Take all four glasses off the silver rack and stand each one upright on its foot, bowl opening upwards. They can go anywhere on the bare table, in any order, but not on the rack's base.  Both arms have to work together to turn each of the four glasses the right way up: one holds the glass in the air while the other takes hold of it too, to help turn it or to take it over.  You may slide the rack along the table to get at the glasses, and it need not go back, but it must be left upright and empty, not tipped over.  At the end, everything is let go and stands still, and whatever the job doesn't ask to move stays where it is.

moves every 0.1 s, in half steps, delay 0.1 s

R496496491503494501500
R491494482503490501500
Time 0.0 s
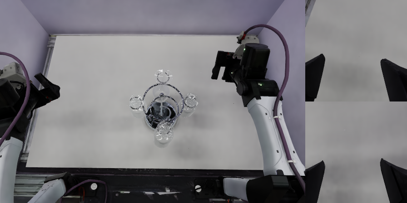C570 R576660344503565576600505492087 L403661325489557582594478528086

R480484465507478501500
R470464450514466502500
R463446436520456504500
R461436430524450504500
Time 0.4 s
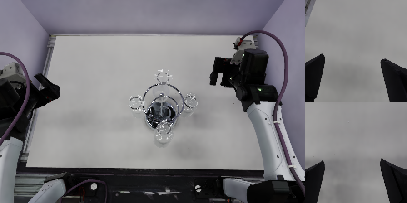C570 R573662339495566575600507500087 L403661325489557582594478528086

R455440428524446504500
R450454427520444504500
R446462424518442504500
R447464421517440503500
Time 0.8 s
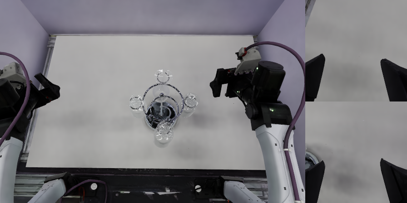C570 R569654328477558578597508522087 L403661325489557582594478528086

R446464420517440503500
R445462416518440504500
R444464414516438505500
R443468412516438505500
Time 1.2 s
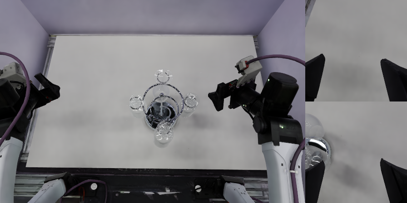C570 R563648318458551575589507545087 L403661325489557582594478528086

R454478436511452504500
R455478437511456504500
R460478442512458505500
R464474442512460505500
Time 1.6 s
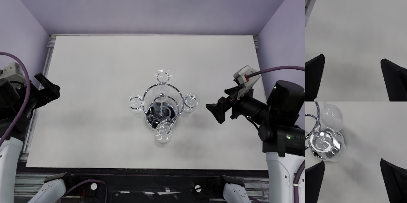C570 R559646310444547568579506561087 L403661325489557582594478528086

R470474453512468505500
R470480459511472504500
R473484464511476504500
R478490469511478504500
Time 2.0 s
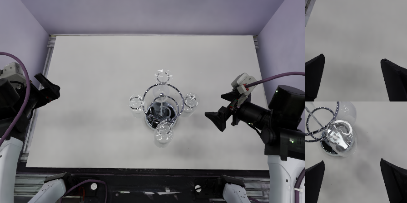C570 R555646304434545560569506572087 L403661325489557582594478528086

R480494470509480504500
R481500471507482505500
R481506471505482506500
R481506471505482506500
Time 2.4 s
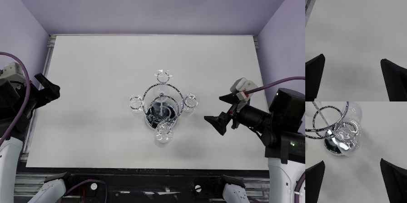C570 R554645301430543557564503577087 L403661325489557582594478528086

R483502475504484504500
R485498479504486504500
R485496483503490505500
R487494484503492505500
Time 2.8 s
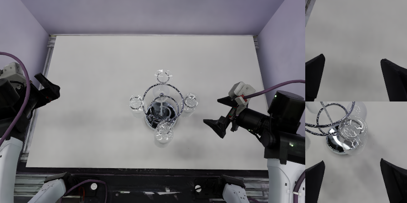C570 R553647300428542555561502579087 L403661325489557582594478528086

R488496486503492505500
R489494487503492505500
R489496487501494506500
R490496489500494504500
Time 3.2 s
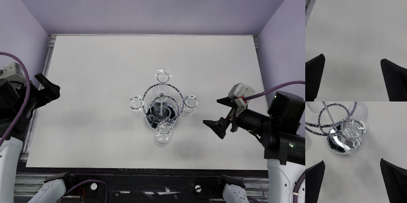C570 R553646299427541554560502580087 L403661325489557582594478528086

R494496492
R496498496
hold
hold
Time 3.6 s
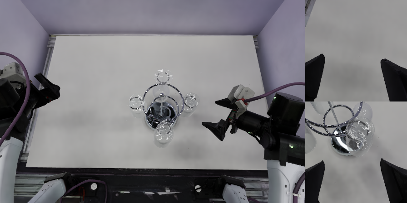C570 R551646298425540552558503582087 L403661325489557582594478528086

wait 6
R497518508502498499500
R493538517502496499500
R488564526502492499500
R483580533504488498500
R482582540505486497500
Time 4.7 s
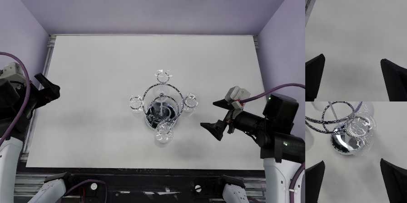C570 R551652299423540550556504583087 L403661325489557582594478528086

R474578547509482496500
R469566549512480496500
R468554547513478496500
R466536544513478496500
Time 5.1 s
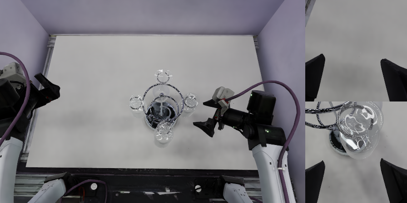C570 R546665303419541542548506587087 L403661325489557582594478528086

R468522538513478498500
R466512530511478499500
R475500526511484499500
R477488525513486500500
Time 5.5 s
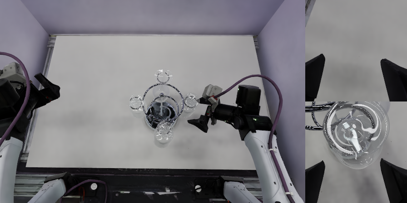C570 R542671307416542534540506592087 L403661325489557582594478528086

R478480522513486500500
R478482522512486501500
R477486521510486502500
R477488516507486501500
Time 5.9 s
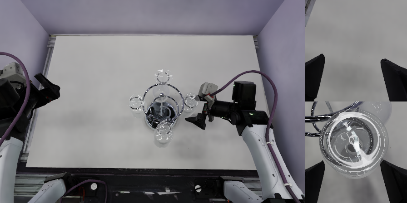C570 R539671309414542530535503594087 L403661325489557582594478528086

R476488514505486502500
R480486514505488502500
R486488507504492503500
R490492503504494503500
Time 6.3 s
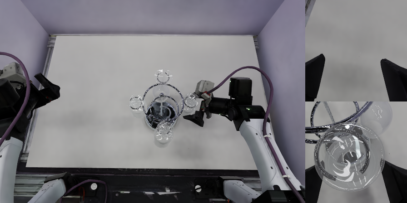C570 R537671311413542527530501595087 L403661325489557582594478528086

R492492502
R492492502
R492492502
R494492501
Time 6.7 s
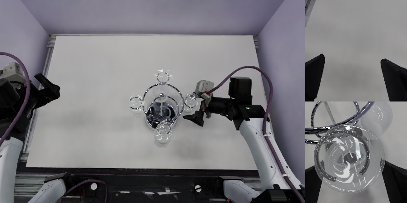C570 R537670311413541526529501596087 L403661325489557582594478528086

R495494503
R498496501
hold
hold
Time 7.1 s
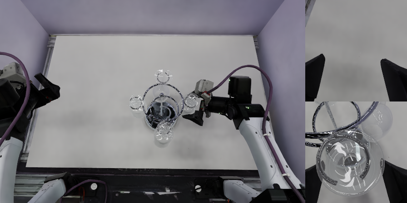C570 R536669312412540525528500596087 L403661325489557582594478528086

hold
R500500500499500498464
R500500500499500498464
R500502500500500500474
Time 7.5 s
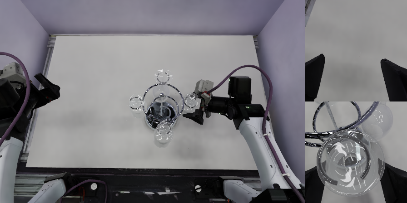C570 R536669312412540525528500596077 L403661325489557582594478528086

R501502502500502500482
R501502502500502500482
R501502502500502500482
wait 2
R501494502
R503486501
R508486498
R513484494
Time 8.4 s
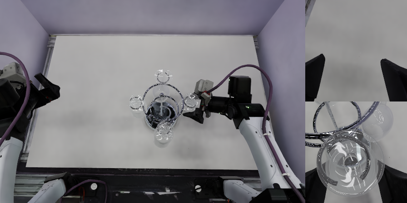C570 R536669312412540525528501596069 L403661325489557582594478528086

R516484492
R520482490
R520482490
R516482492
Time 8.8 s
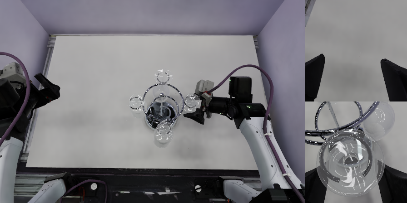C570 R537669311412541524528502596069 L403661325489557582594478528086

R510482493
R505482493
R505482493
R504482496
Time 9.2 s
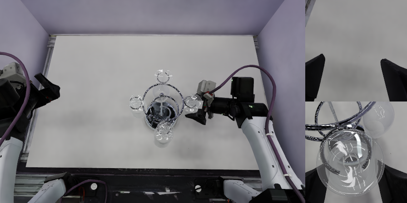C570 R538669310412541524528502596069 L403661325489557582594478528086

R501484497
R498484501
R498490501
R498494501
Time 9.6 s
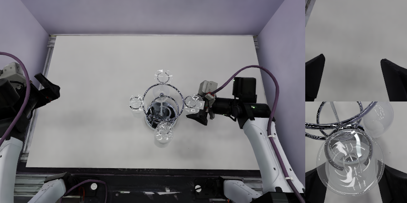C570 R539668310412541525528501596069 L403661325489557582594478528086

hold
hold
hold
hold
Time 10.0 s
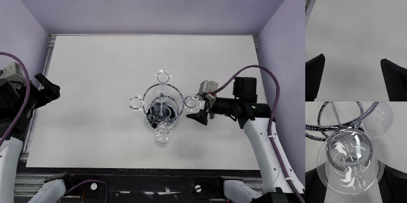C570 R538667310412540525527501596069 L403661325489557582594478528086

R513498503 L507496501501500497500
R523496502 L514492502501500493500
R542496499497500495490 L528482502504500487500
R554504496496498491490 L540474504506500481500
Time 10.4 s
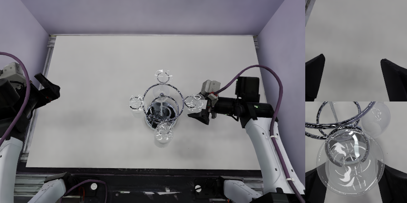C570 R541665310412540527528499596069 L404661325489557582593477528086

R569510495486498485490 L552464505508502476500
R580512494480500479490 L557454507509502473500
R576512491478500478490 L555448506512500474500
R557502503470508484490 L558440509513502473500
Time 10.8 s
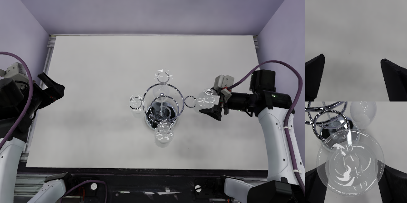C570 R550662313415543529530496595069 L408661325493558581591471528086

R538494517462514492490 L560438508515502472500
R526486534459520498490 L558438509515502472500
R517478543453526505490 L563436509513502469500
R507476546448532513490 L567434509514502466500
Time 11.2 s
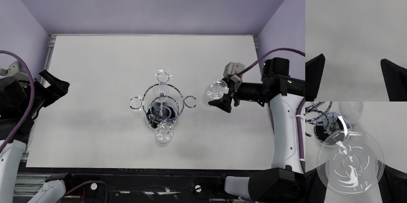C570 R558655319418548531536500593069 L416656326500555583587459527086

R503488532452528511490 L556438510513502471500
R492484533448532517490 L562436507513502469500
R480480537446532522490 L566432507514502466500
R467472546445534530490 L576426509517502462500
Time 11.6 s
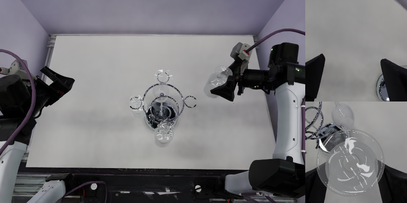C570 R559648326419547535547516587069 L424652327506552585581448526086

R457468553447536533490 L581420509518502460500
R449468550450536538490 L580416512520500459500
R443464551454536541490 L577410515522498460500
R437460552457534544490 L575406516524496459500
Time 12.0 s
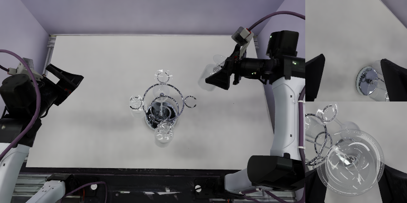C570 R553641331418543539555540573069 L436648327516549586572435524086

R433456549461534547490 L572404518524496459500
R428458543462534548490 L567402518524494459500
R425452538463534547490 L567400518524494459500
R422442537470536547490 L567402518524494459500
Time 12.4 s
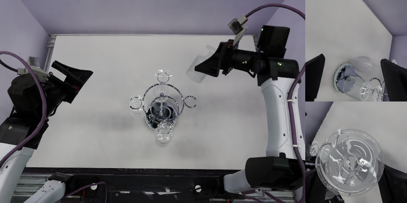C570 R544637337416534543554564555069 L447641327524542588560423520086

R424438540473538545490 L568404520523494457500
R426442544475542544490 L566406521523494457500
R428444547475544544490 L567408522523494457500
R427446550475546544490 L567408522521494456500
